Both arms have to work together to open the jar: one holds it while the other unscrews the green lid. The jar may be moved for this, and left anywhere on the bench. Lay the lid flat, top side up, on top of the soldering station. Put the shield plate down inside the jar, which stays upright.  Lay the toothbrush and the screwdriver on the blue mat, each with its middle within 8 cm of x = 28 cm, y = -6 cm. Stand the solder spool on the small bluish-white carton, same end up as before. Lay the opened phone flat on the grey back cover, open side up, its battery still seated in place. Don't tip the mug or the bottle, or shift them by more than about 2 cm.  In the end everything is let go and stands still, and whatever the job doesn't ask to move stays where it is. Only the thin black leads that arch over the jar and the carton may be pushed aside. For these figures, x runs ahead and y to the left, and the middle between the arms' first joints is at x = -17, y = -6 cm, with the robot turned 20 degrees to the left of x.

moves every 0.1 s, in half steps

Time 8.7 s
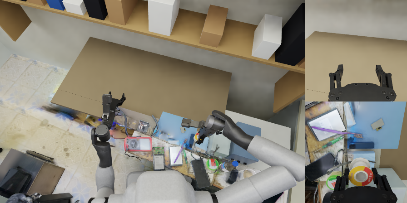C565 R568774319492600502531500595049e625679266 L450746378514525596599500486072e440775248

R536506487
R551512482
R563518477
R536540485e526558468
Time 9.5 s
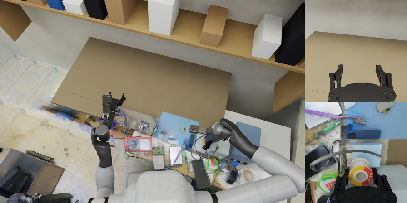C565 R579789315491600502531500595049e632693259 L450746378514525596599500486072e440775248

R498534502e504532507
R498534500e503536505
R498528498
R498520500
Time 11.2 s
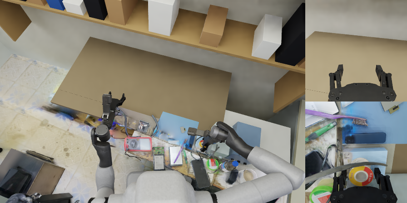C565 R578800315491600502531500595062e632700261 L450746378514525596599500486072e440775248

hold
hold
hold
R500454500
R500408500
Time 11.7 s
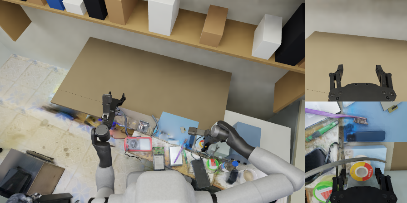C565 R579794315492600502531501595065e633699259 L450746378514525596599500486072e440775248

R497388505
R497386505
R480406502502488500500
R461424500502476500500
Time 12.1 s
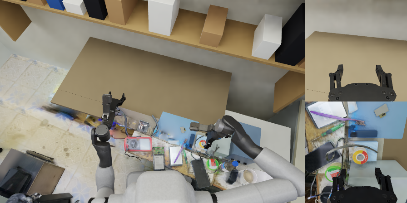C565 R576774315491600501526501596065e633695256 L450746378514525596599500486072e440775248

R445460492502466500500
R439488492502462500500
R436502486500462500500
R436504486500462500500
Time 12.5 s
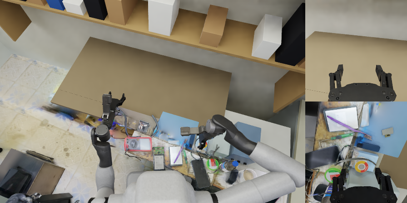C565 R564770313491600501501500600065e629689264 L450746378514525596599500486072e440775248

R436504486498460500500
R436504486498460500500e462462554
R436506488500462498500e458462553
R445506489500462498500
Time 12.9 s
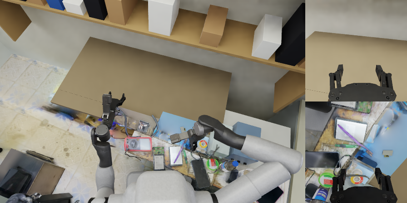C565 R551771311491600498473500596065e622683274 L450746378514525596599500486072e440775248

R450516485500462500500
R457522488500462500500
R469536486498462498500
R477544486498462498500
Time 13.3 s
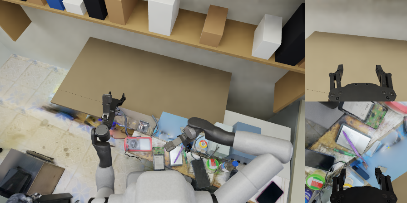C565 R543776308492600496447499585065e616682282 L450746378514525596599500486072e440775248

R491556484498464498500
R498566482498464498500
R504566481498466498500
R505556483498472498500
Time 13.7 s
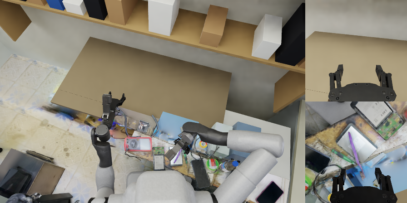C565 R542788306494600494427500569065e613685287 L450746378514525596599500486072e440775248

R506544487498478500500
R502526491498488500500
R502522491498490498500
R503524493500488498500
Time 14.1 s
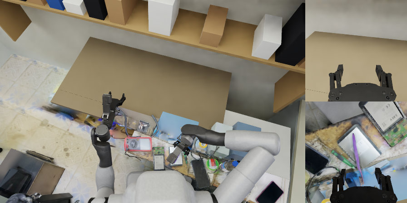C565 R542793305494600493421500562065e611687289 L450746378514525596599500486072e440775248

R505524493500488498500e503526505
R503520493498490500500e507528503
R498516492498492500500
R499516496500492500500
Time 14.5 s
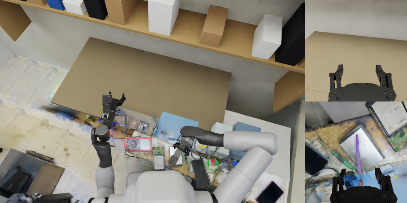C565 R542797304495600493416500555065e612691290 L450746378514525596599500486072e440775248

R501516496500492500500
R503516493498494500500
R501510496e502516502
R502506498e502512502
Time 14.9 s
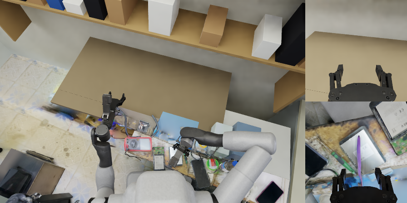C565 R543799303495600493414500552065e611692290 L450746378514525596599500486072e440775248

hold
hold
hold
R502518500500498498460
